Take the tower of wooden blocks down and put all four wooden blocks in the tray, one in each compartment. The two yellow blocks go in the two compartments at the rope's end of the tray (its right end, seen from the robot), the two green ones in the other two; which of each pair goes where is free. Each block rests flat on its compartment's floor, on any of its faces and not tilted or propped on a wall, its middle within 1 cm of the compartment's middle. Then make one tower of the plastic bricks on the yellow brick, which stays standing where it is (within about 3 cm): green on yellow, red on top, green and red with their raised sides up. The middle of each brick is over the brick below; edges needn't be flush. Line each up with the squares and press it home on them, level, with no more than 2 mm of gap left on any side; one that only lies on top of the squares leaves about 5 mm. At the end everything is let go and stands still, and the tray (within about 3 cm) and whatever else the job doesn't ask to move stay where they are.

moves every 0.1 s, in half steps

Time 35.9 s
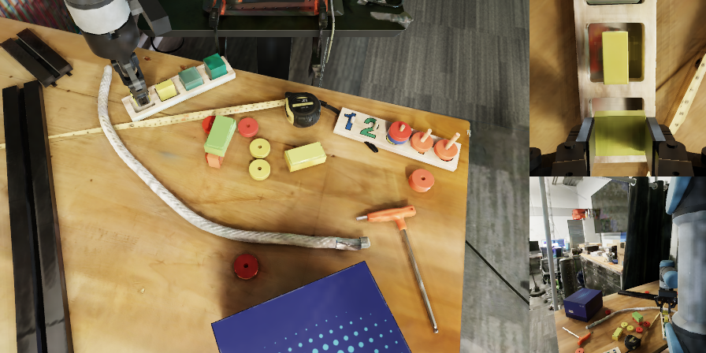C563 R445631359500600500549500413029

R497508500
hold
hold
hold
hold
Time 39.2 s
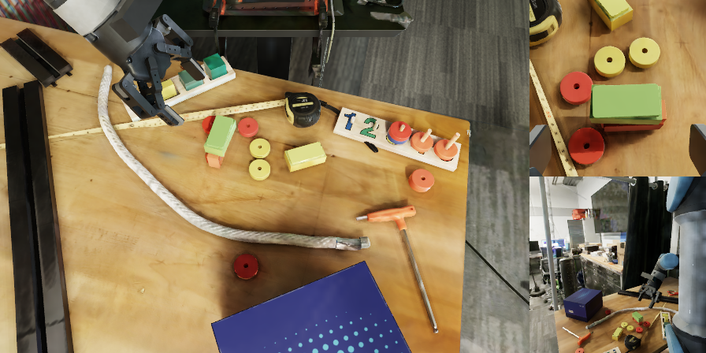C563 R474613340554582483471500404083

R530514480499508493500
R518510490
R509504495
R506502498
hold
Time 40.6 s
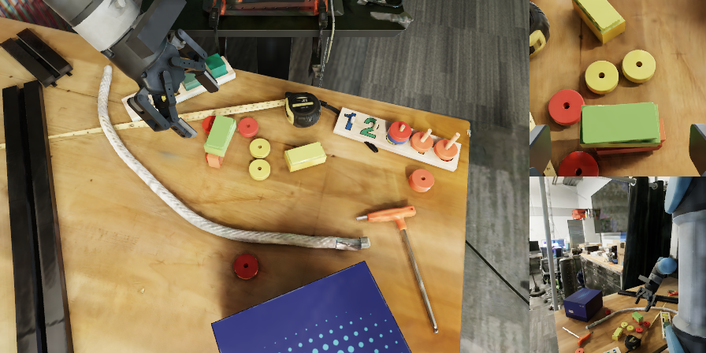C563 R479617337556581482469500405083

R531570490
R531572490
R526560491
R522550492
R516534494
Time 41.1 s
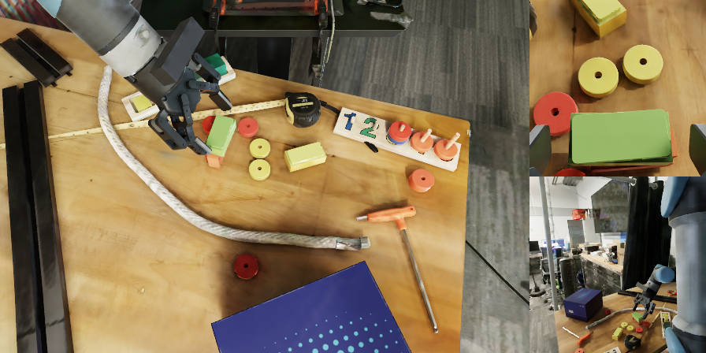C563 R483627336556581482469500405083

R510520497
R506512498
R503506500
R500502500500498500473
R500500500500498500473
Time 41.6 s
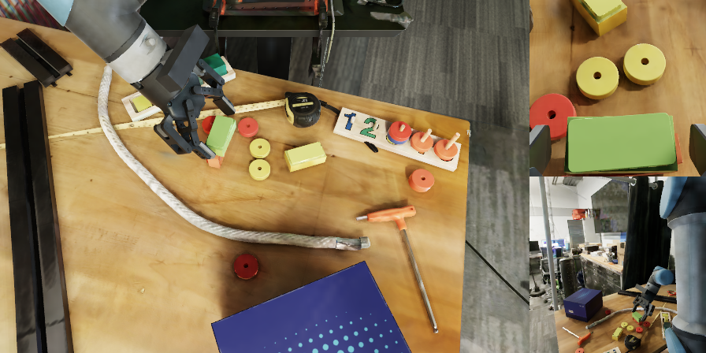C563 R484629336556581482469500405083

R500486500500498500460
R500472500500498500460
R510448499500504500460
R520426499500508500460
R550420500498536501460
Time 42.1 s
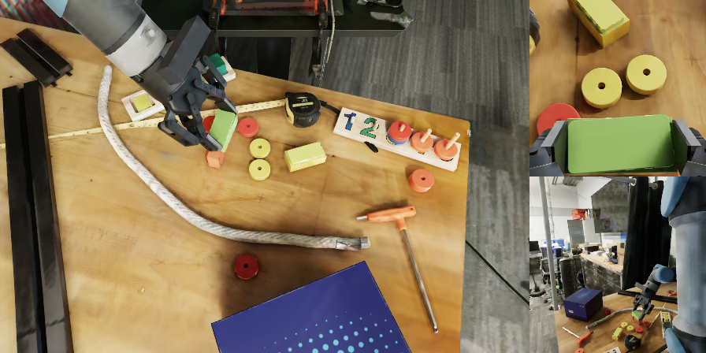C563 R485624336556581482468501405060

R577422501498564501460
R606440502500592500490
R624458505500612500490
R634484504499624498490
R640504507496630498490
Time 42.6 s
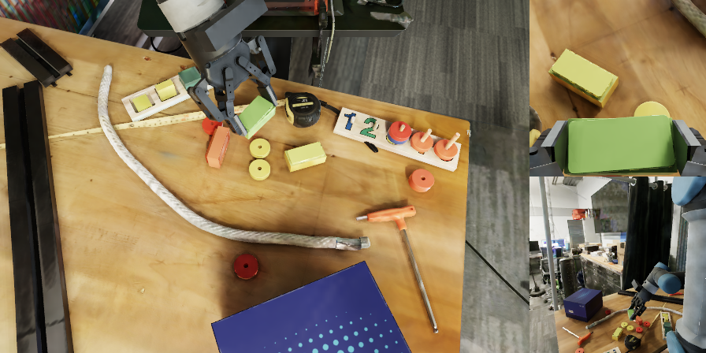C563 R500617336542582460430501428060

R627532508496614498490
R614554508494600500490
R590562507494576500490
R567564508494554500490
R543550508496534498490
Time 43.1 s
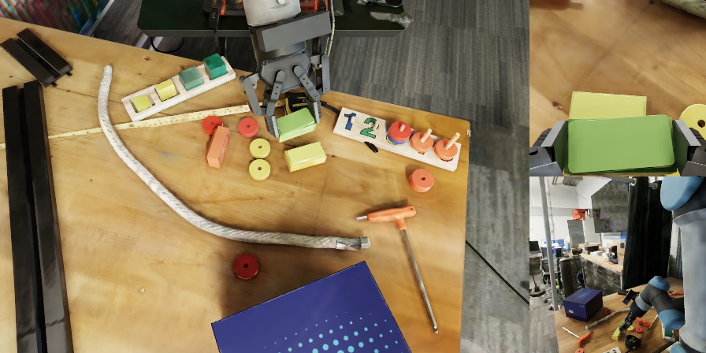C563 R514624336521581446407500464060

R525532505496520498490
R511518504499510498490
R504508502
hold
hold
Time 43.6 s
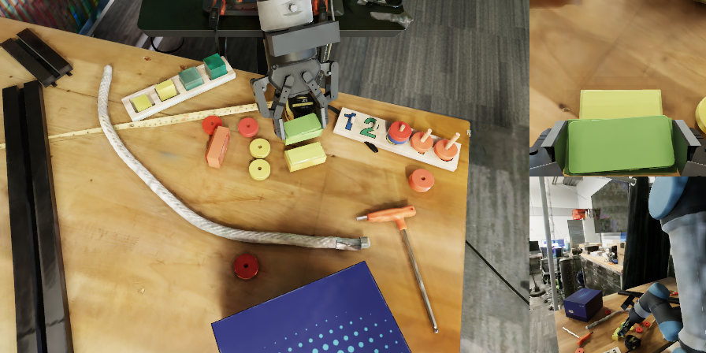C563 R516627337518581444405500470060

hold
hold
R502500490
R506500482
R508500469
R509500461
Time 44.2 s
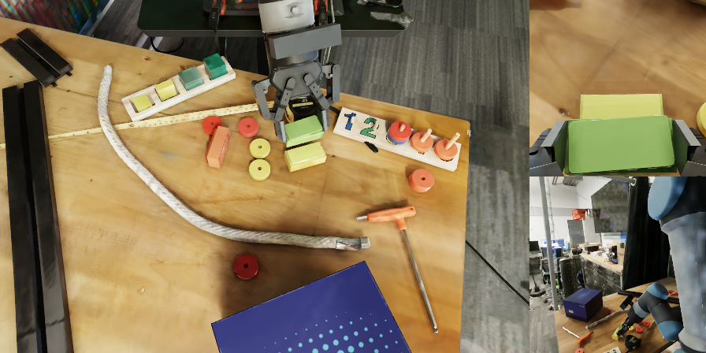C563 R517628336518581444405500470060

R511500457
R511500454
R509506464
R506512474
R503512482
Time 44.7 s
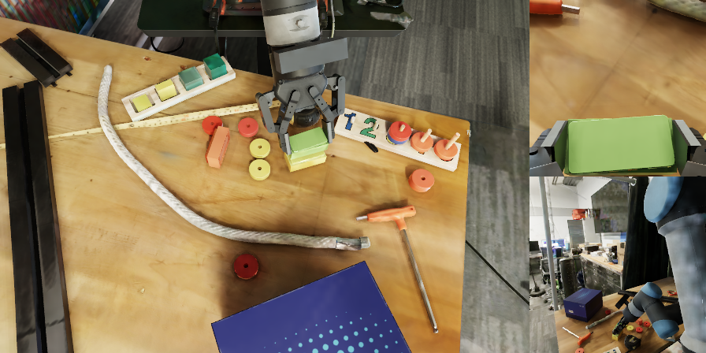C563 R518628330518581444405500470060

R501508489
R499504493
R499502496
R499500496
R499498496
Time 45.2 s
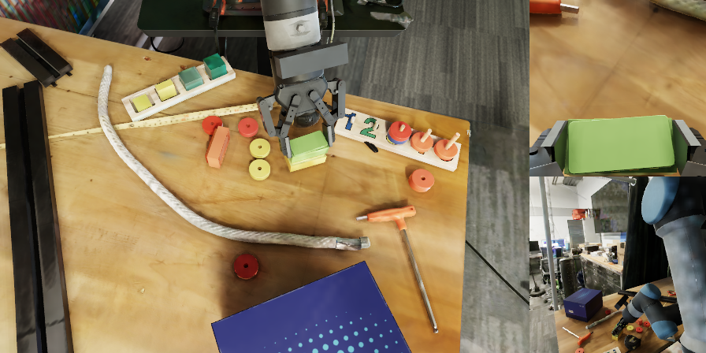C563 R519629329518581444405500470060

R499498496
hold
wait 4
R501504502
R501506502
R500508500
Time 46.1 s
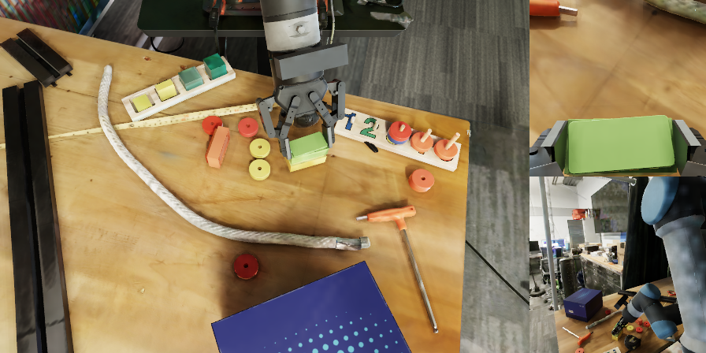C563 R518629329518581444405500470060

R500510500
R500510500
R500510500
R500510503
R500510503
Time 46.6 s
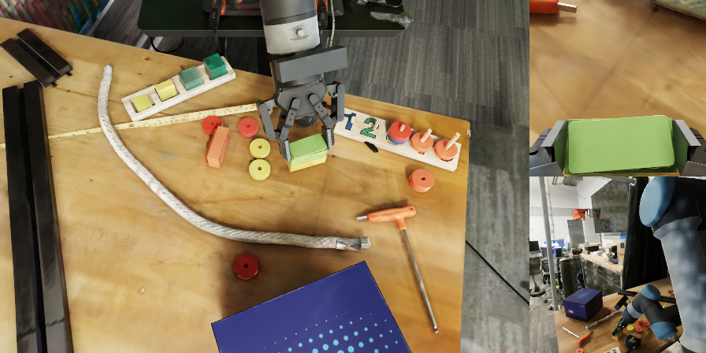C563 R518631329518581444405500470060

R500510506
R501512507502500499490
R501510507
R501508507
R501508507
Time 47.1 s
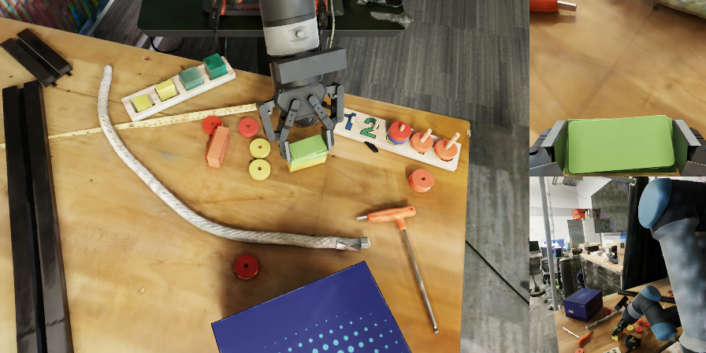C563 R518631329518580443405500470060

R501508507
R501504504
R501500502500500500490
R501500502500500500518
R500500503500500500518
R500500503500500500518
R500500503500500500518
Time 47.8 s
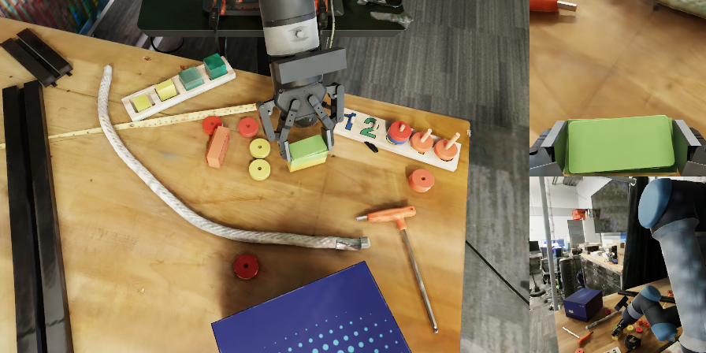C563 R519631329518580443405500470067

R500500503500500500518
hold
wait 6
R499484498
R499470498
R481446503507508502505
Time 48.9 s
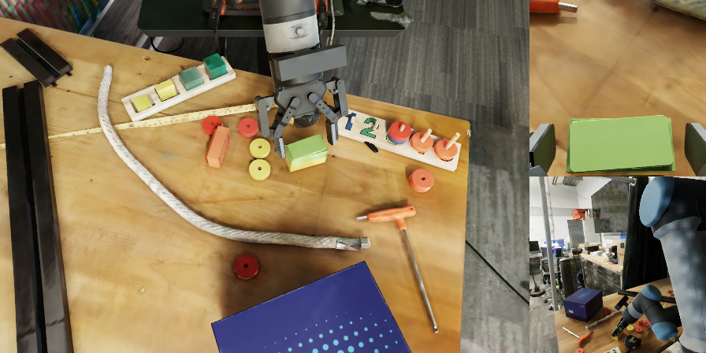C563 R518630329518580443405500470078

R462426508513516502505
R438424513531542505505
R420430518548566507505
R403444522564588504500
R394454527574600500500
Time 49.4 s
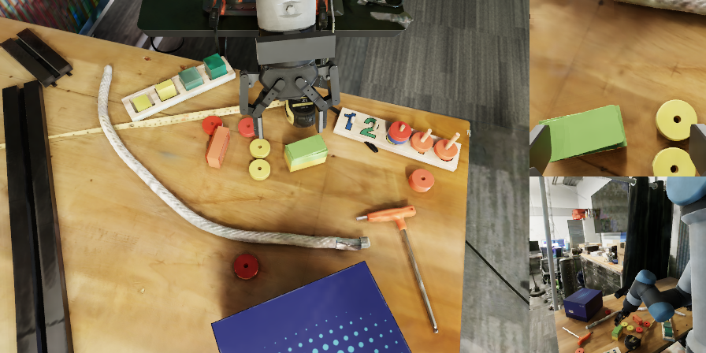C563 R509621331505590456400502494083

R406464525579606494500
R422470522581610487500
R443474517579610475500
R461478512575610468500
R471484506572610458500
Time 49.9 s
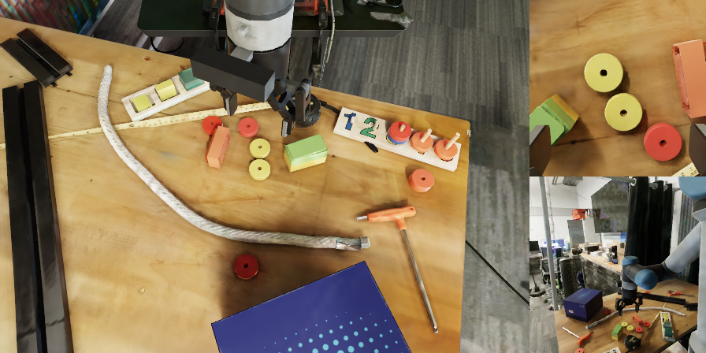C563 R498617334500600495413503549083

R477488501568612450500
R470492502560612441500
R460492502554612436500
R451494504544612428500
R446494504536612425500
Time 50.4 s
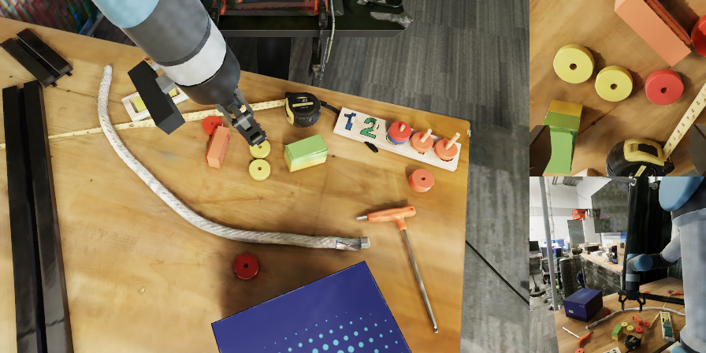C563 R493616335535592515455502589083

R440496504527612420500
R436496502517612418500
R422502501509602424500
R409508504501592431500
R417520505500568450500
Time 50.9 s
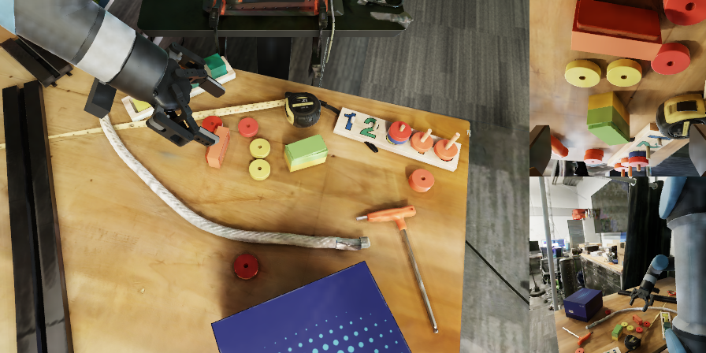C563 R483616335571570493509501600083

R429530505498544467500
R453528506500524482500
R473522505499512490500
R487514503500506494500
R494510502
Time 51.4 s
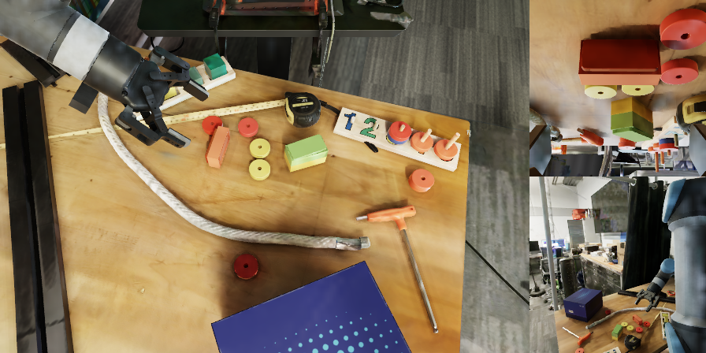C563 R476619336576562481524501597083

R498506501
R501506502
R501504502
hold
hold
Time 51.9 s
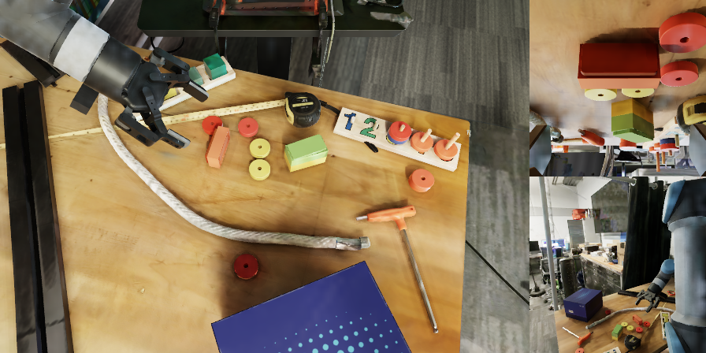C563 R475619336576562481524500597083

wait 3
R506512498
R513526497500502500500
R522548495
R528564492500504500500
R530570493
R530572493
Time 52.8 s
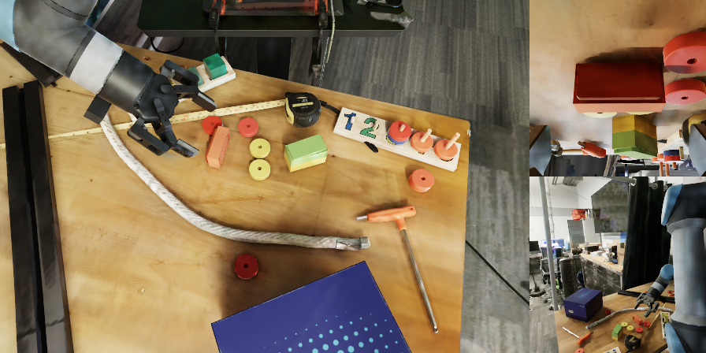C563 R478625335576562480525500597083

R526562494
R522550495
R516534494
R510520497
R506512498
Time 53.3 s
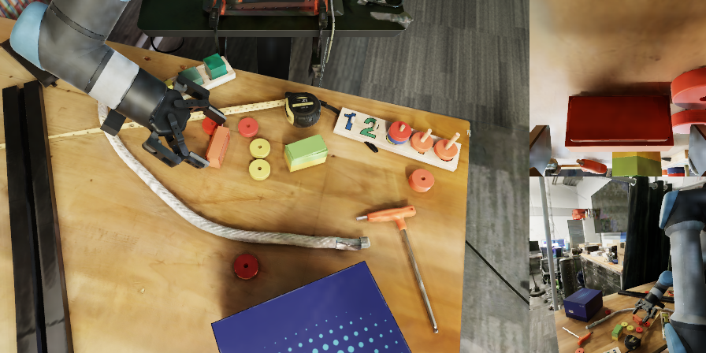C563 R481633334576562479526500597083

R503506497
R502502499500500500473
R502500499500500500473
R502486499500500500460
R502470499500500500460
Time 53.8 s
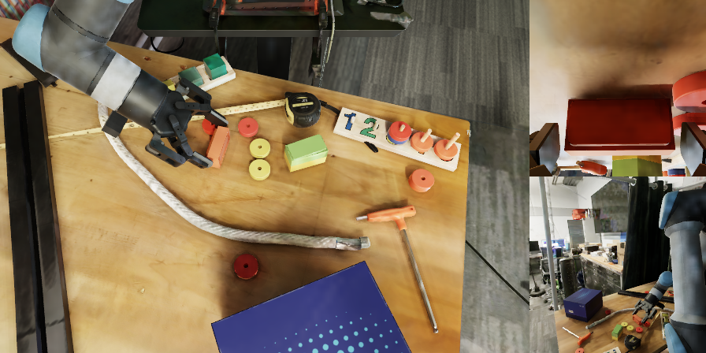C563 R482634334576561480526500597067

R506442500501492507460
R507416502503482513460
R512408505504456533460
R516406507504432551460
R523416509499412567490
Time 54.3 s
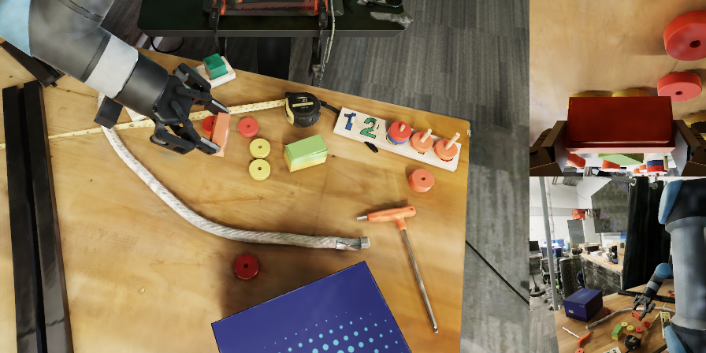C563 R483625335573567489515500599060

R526426509494398576490
R532436510485392581490
R535444507478388582490
R541454505467388578490
R546462505458388575490
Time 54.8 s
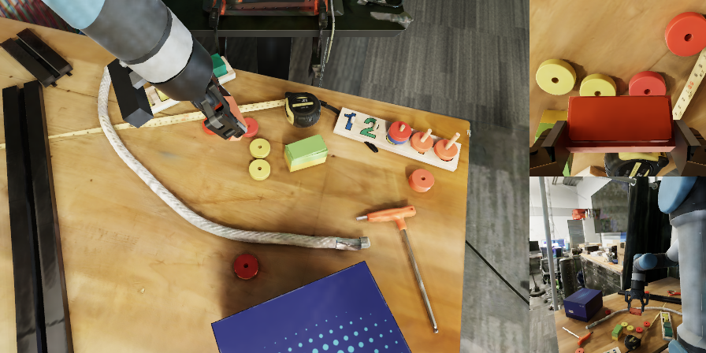C563 R489616337535592516456501590060

R552470506449388570490
R555478506442388565490
R558484506434388556490
R560488506429388549490
R563492507424388541490
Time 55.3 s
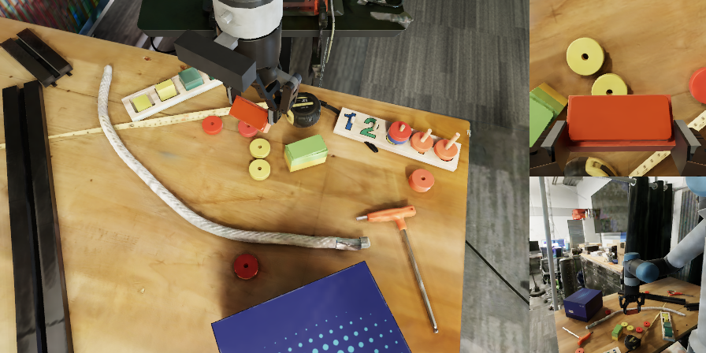C563 R497614338502600498416502555060

R566494507421388533490
R569500507417388523490
R572504507415388514490
R575522508420396505490
R577540511428406498490
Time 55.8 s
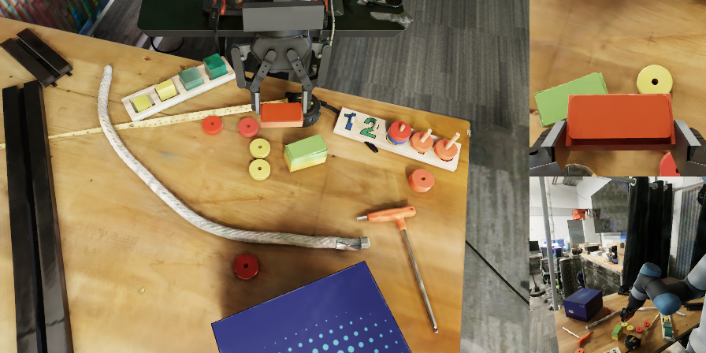C563 R507615338503591458400503498060

R560548509448432497490
R545552509465456498490
R526538506480476501490
R514526504490488501490
R507514502496496501490
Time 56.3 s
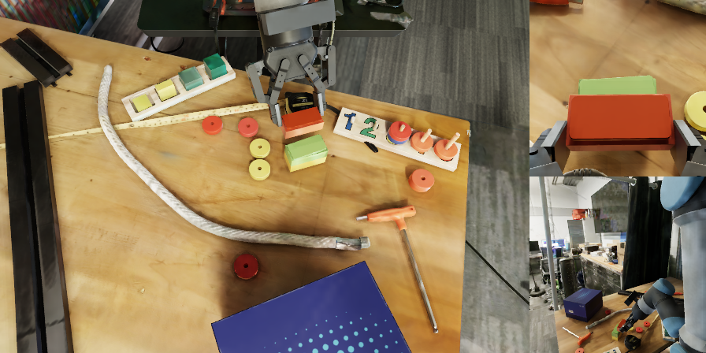C563 R515622339519579442405500469060

R501506502
hold
hold
hold
hold
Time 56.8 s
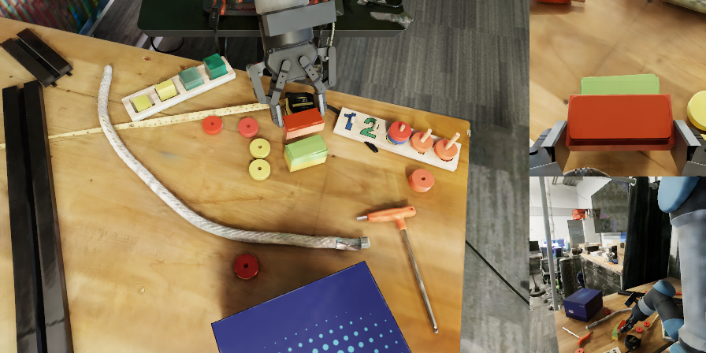C563 R515623340519579441405500469060

R502502487
R508504475
R512506461
R515506450497500500490
R514512454
R512518461
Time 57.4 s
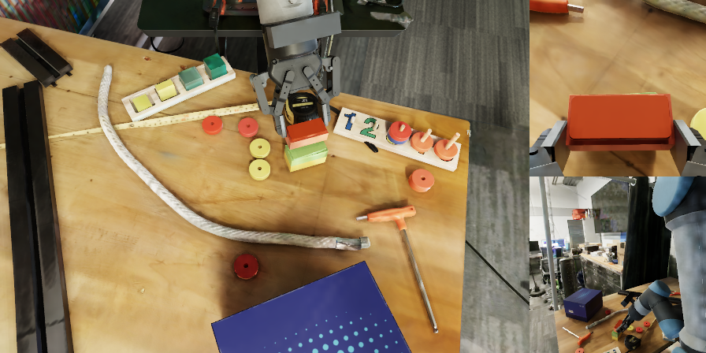C563 R517624335519579441405500469060

R508516475
R504512483
R502506490
R500502494
R500500494
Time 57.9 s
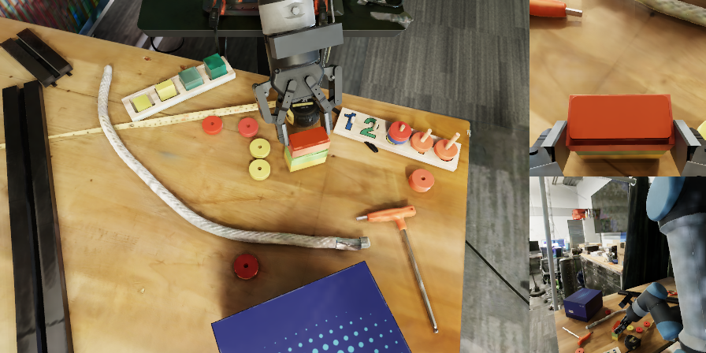C563 R517626333519578441405500469060

R499500496
R499498496
R500498497
hold
hold
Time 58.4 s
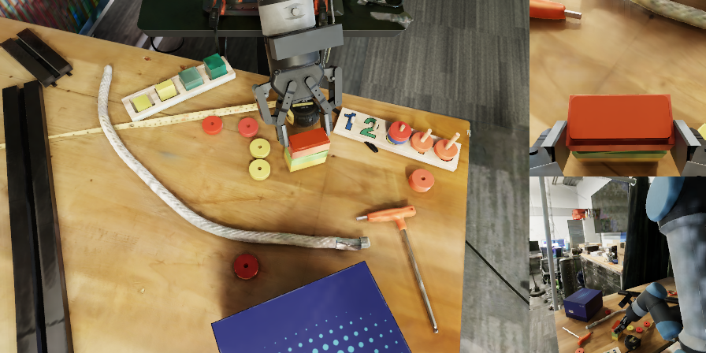C563 R517626332519578440405500469060

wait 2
R500502500
R500506500
R500508500
R500510500
R500510500
R500512503
R500512503
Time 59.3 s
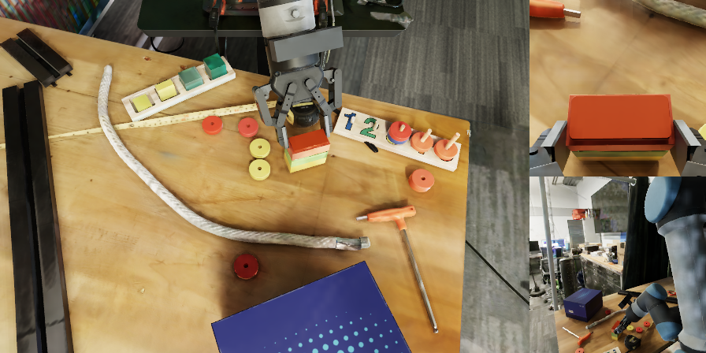C563 R517627332519578440405500469060

R501512504502502499490
R501512507
R501514507503502497490
R501512507
R501512507
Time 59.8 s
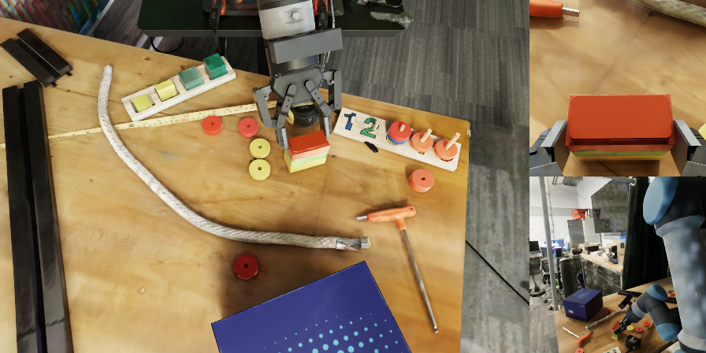C563 R517627332519578440405500470060

R501510507
R502510509
R501508504
R500504503502500499490
R500504503502500499518
R500504503502500499518
R501504504500500500518
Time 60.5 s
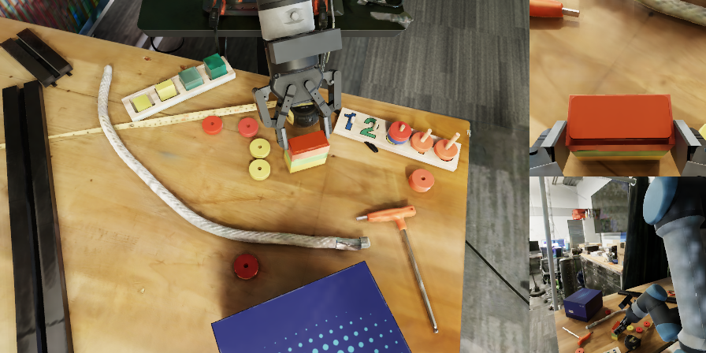C563 R517627332519578440405500470060

R501504504501500502518
R501504504501500502518
R500504503
R501502502
R501502502
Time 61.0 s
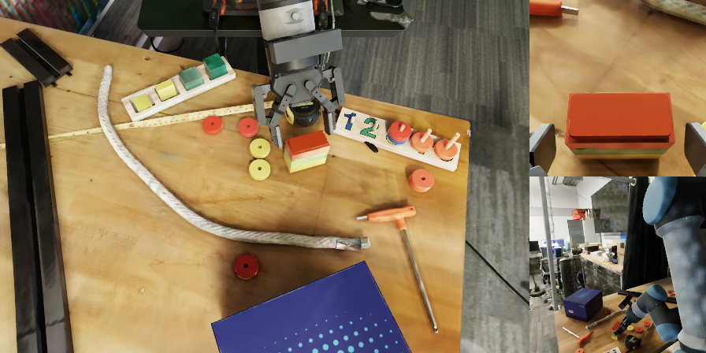C563 R517628332518578440405500470078

hold
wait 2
R498488507500500500506
R498476513500500500506
R492448525499500498506
R489426536499500498506
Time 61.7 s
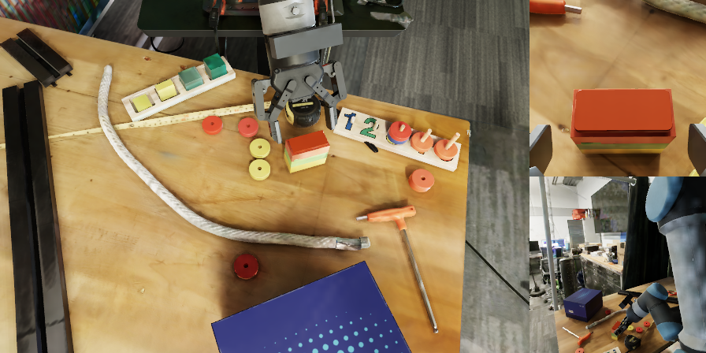C563 R517625334519578441405500470083

R483400545
R481380555
R481372555
R483370557
R486388549
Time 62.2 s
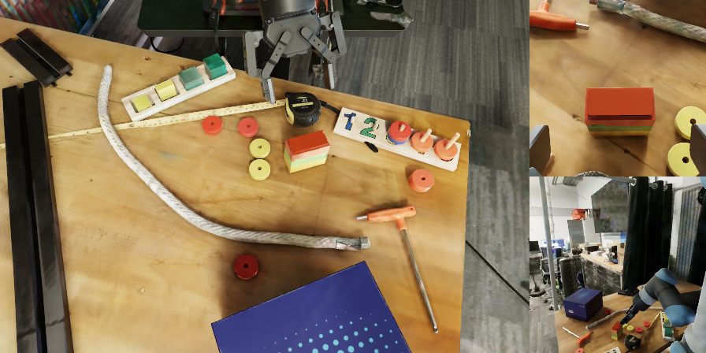C563 R515609341519578441405501470084

R490406540
R491434526
R494456515
R495474507
R496484501
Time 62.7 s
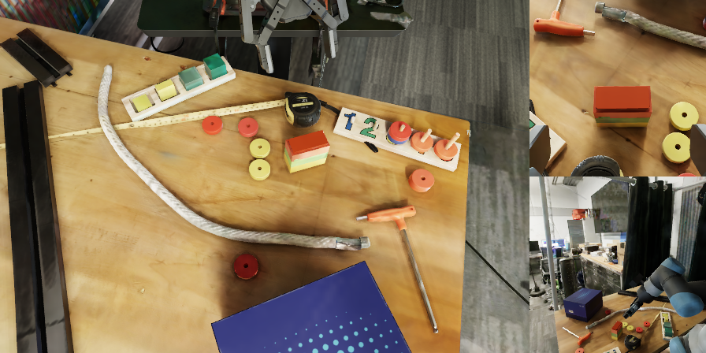C563 R514600346520578441405501470084

R496488498
R496492495
R496492495
R497494497
R499496498
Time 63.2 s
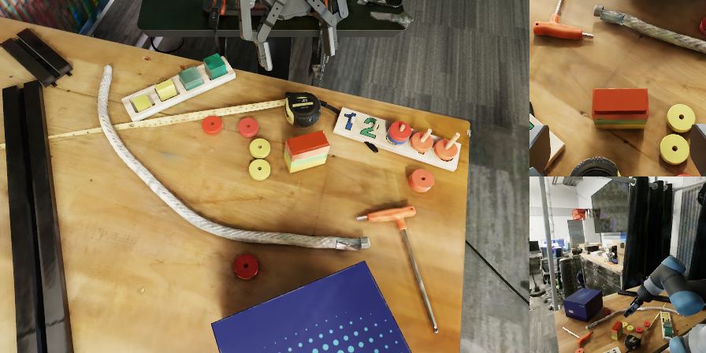C563 R513599345519578440405500470084

hold
hold
hold
hold
hold
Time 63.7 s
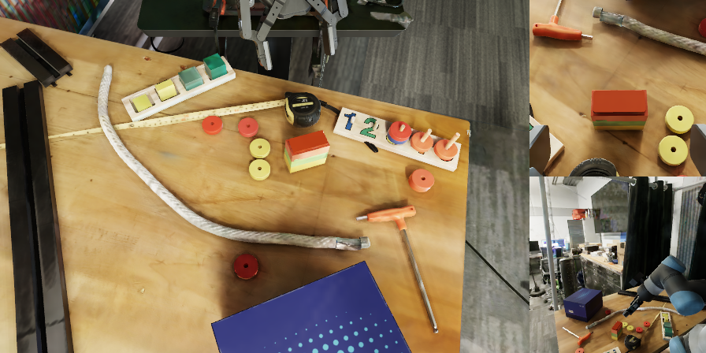C563 R513598345519578440405500470084

hold
hold
hold
hold
hold
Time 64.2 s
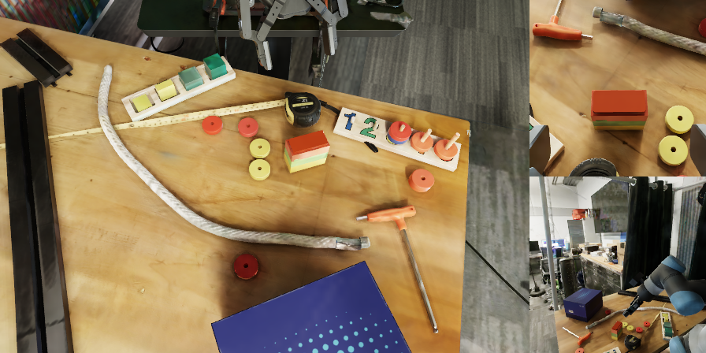C563 R513598345519578440405500470084

hold
hold
hold
hold
hold
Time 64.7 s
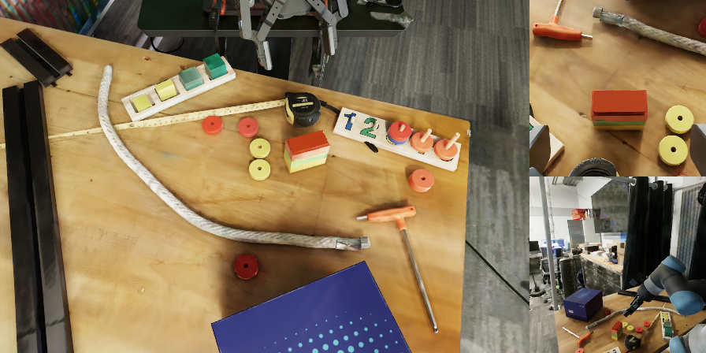C563 R513598345519578440405500470084

done
